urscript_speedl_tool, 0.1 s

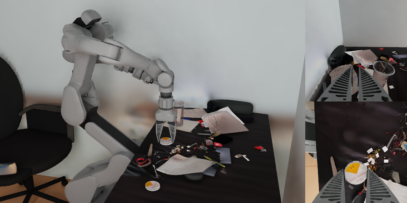R 69 797 1609, 1 100 0, 97 -1 -25, 63. L 100 652 2065, 90 40 -20, -21 0 -98, 17. Camera 860, 0 34 94, 100 0 0

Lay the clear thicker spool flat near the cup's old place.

speedl(in_tool([0.136, 0.015, 0.014, -0.03, 0.03, 0.13]), a=5) # right
rq_move(127) # right
speedl(in_tool([0.000, 0.000, 0.000, 0.00, 0.00, 0.00]), a=5) # left
rq_move(216) # left
